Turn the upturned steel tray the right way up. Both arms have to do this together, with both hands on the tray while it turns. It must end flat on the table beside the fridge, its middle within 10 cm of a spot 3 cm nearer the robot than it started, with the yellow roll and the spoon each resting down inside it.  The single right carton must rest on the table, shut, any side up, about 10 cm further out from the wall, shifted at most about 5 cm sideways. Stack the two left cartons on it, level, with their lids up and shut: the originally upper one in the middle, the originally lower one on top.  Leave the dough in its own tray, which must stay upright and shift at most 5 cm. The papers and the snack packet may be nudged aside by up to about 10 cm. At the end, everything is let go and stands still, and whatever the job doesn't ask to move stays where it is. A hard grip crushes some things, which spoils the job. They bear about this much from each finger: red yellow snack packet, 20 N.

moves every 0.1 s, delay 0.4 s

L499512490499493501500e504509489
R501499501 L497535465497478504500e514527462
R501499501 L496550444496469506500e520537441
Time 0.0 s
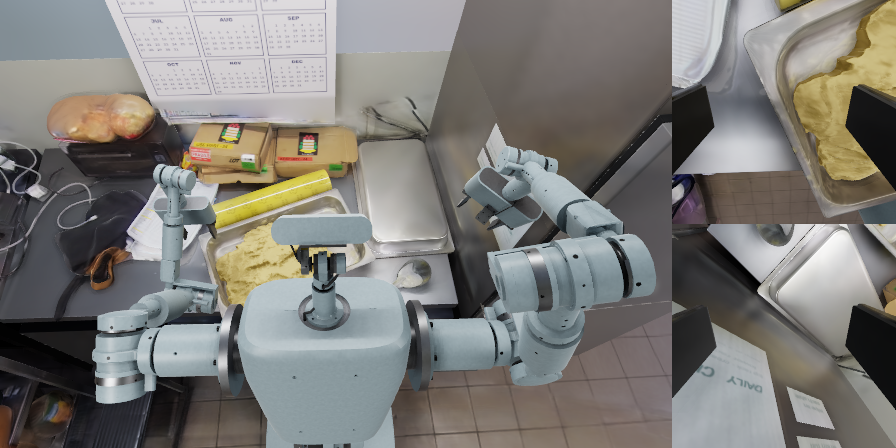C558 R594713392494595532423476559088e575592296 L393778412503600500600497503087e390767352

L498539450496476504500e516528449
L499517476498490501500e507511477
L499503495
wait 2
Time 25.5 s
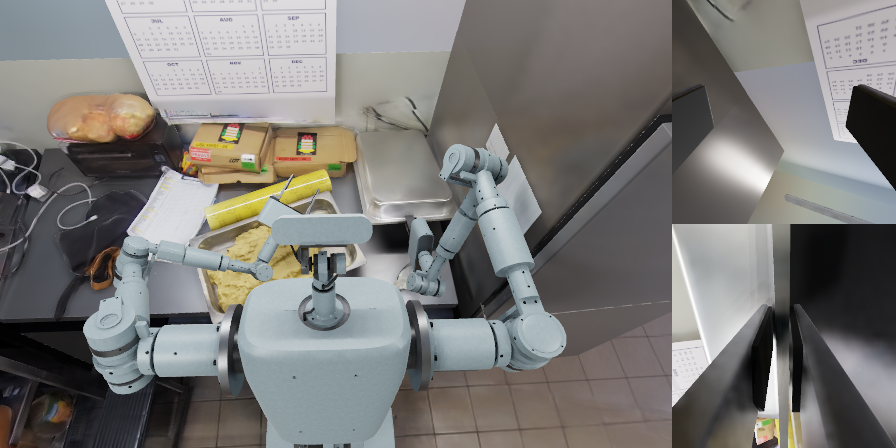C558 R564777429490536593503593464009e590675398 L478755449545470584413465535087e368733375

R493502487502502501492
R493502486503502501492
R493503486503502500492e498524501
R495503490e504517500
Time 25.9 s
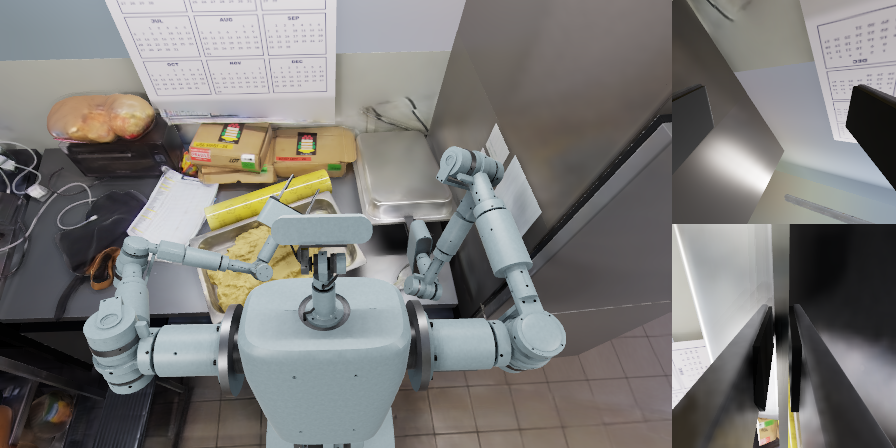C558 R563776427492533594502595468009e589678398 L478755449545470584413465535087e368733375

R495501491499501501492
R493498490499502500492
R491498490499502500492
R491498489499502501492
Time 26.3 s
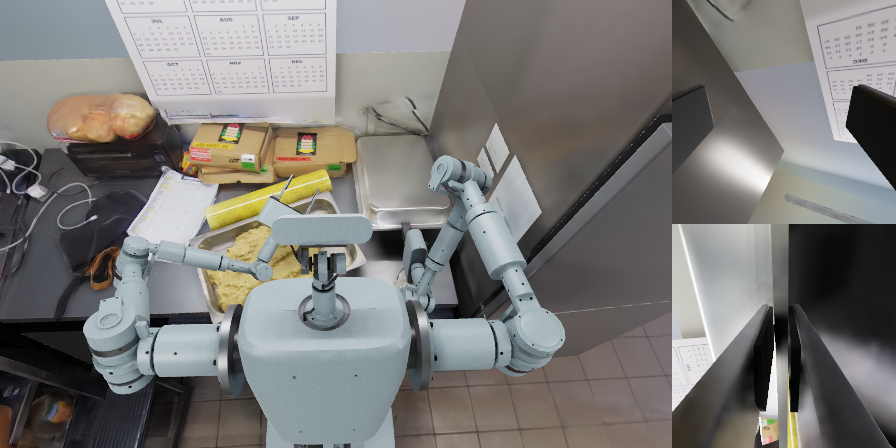C558 R560776421495529596501596471008e585688398 L478755449545470584413465535087e368733375

R492497489499502501492e500510499
R491497489499502500492e501511499
R492498489499502500492
R493499490
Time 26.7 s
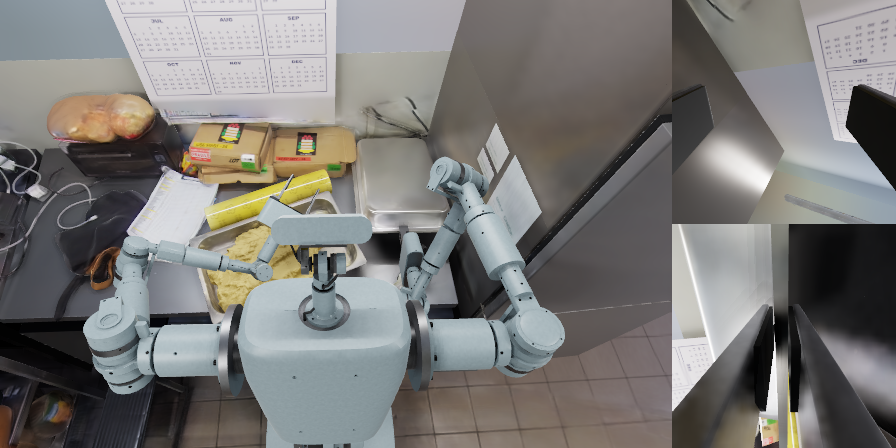C558 R557775417498529596500596471008e584691398 L478755449545470584413465535087e368733375

R488490496499504504492
R482482501498507507492
R481479503498508509492
R481479503499508510492e504495500
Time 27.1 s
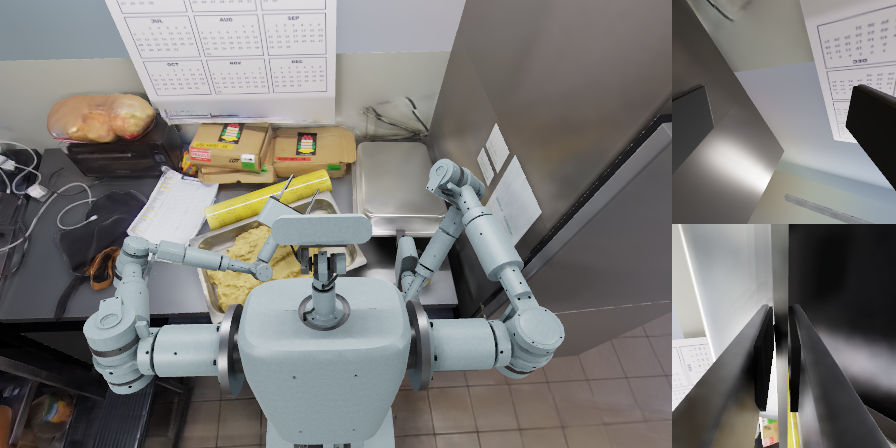C558 R554774413501530595500595470008e583693398 L478755449545470584413465535087e368733375

R483480503499508510492e503498500
R485482503499508510492
R484483503500508510492
R484483503500507510492
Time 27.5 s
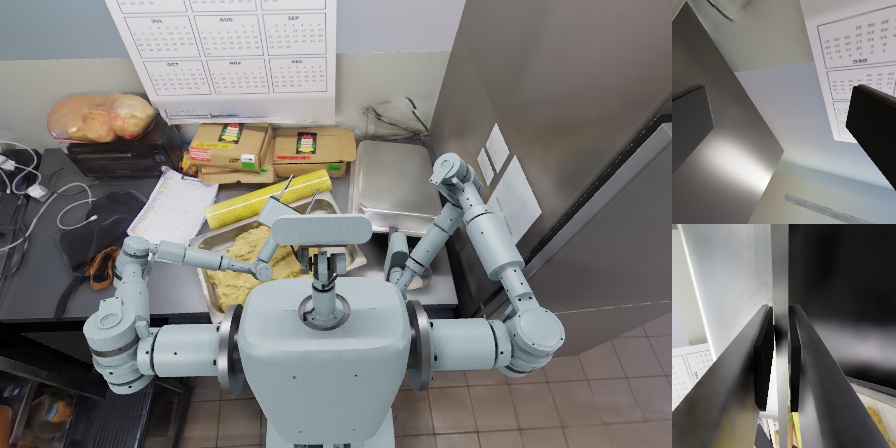C558 R546766413508534594489594467008e582691398 L478755449545470584413465535087e368733375

R484481503501508512492
R484478504502510514492
R490488502501506510492
R497498500501501503492
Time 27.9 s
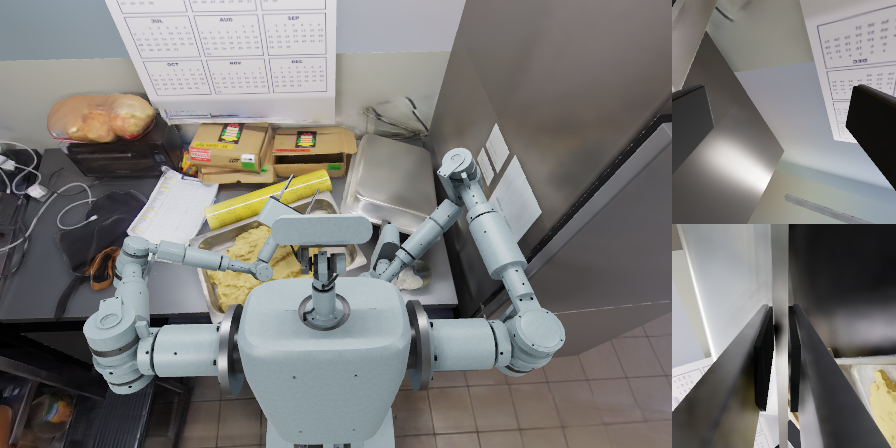C558 R540758414514537592474591468008e582690398 L478755449545470584413465535087e368733375

hold
hold
hold
hold
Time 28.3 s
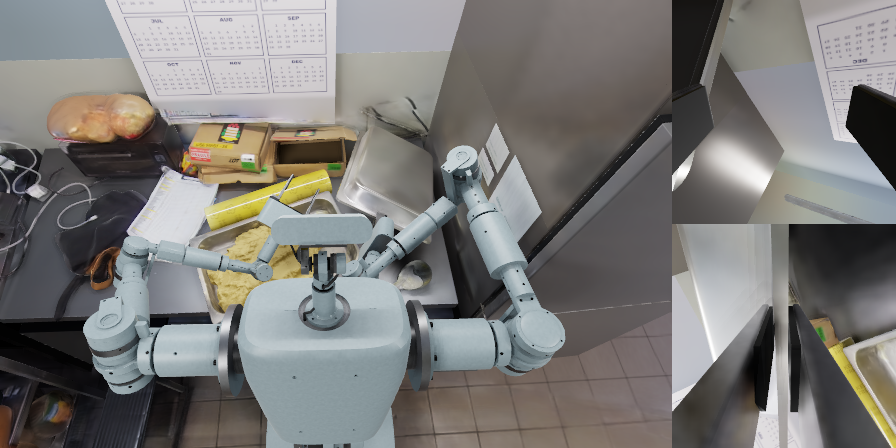C558 R537753415518537591462588472008e581690397 L478755449545470584413465535087e368733375

L508502501e509501503
L528507503e530503509
L551509503e552504513
L563507500e563502513
L559503497e558499509
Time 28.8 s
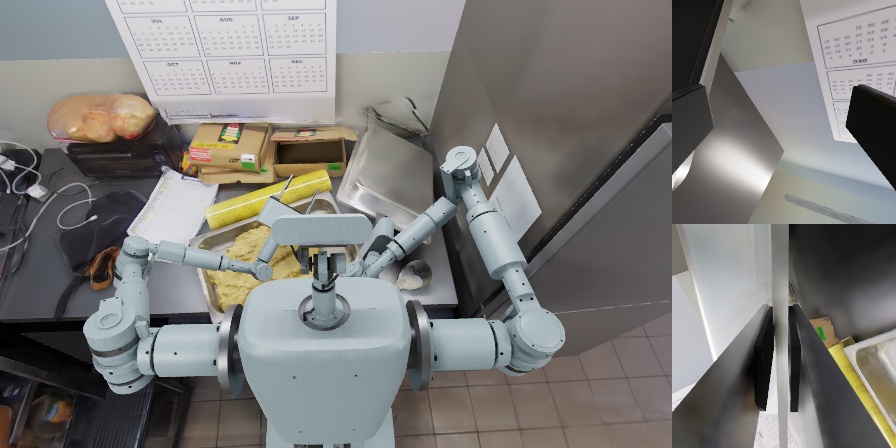C558 R537753415518537591461588472008e581690397 L478755449545470584413465535087e371733376

L540499497e538498504
L518498498e514499501
L503500499
hold
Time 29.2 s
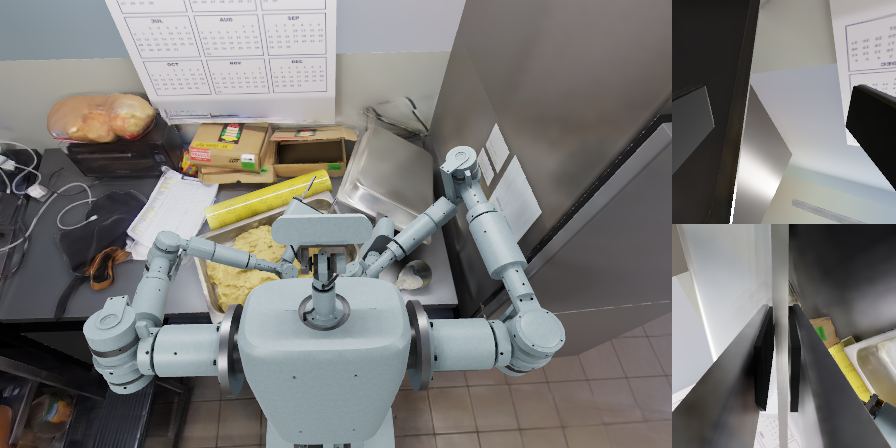C558 R537753415518536591461588473008e581690397 L502758451545470584413465535087e390734380

hold
hold
L506491500501500499500
L512482500503500497500
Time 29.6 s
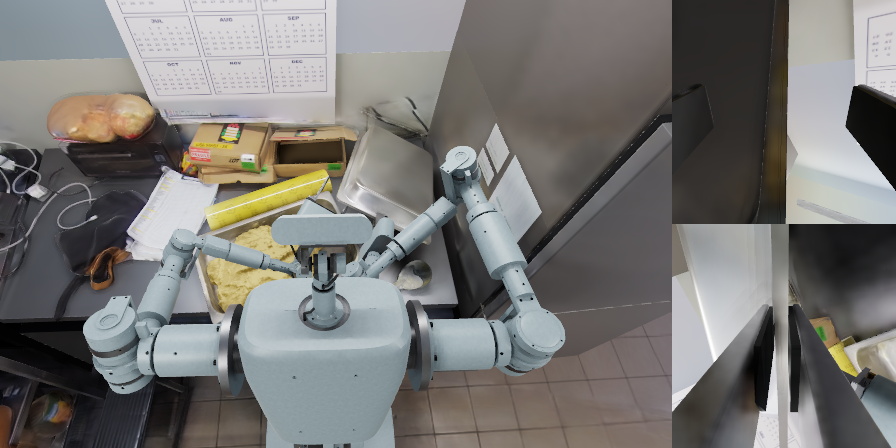C558 R537753415518536591461588473008e581690397 L507758450546470584413466535087e399734381

L512478499507500494500
L509476499510499491500
L505488499506500495500
L503499498
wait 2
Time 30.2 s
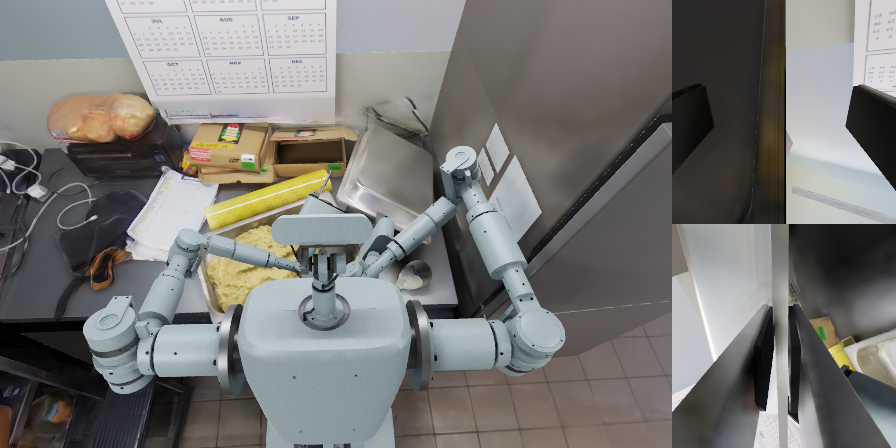C558 R537753415518536591461588473008e581690397 L510748451541458581410470530087e403734381

L500500500500500500460
L500500500500500500460
L500500500500500500460
L500500500500500500460
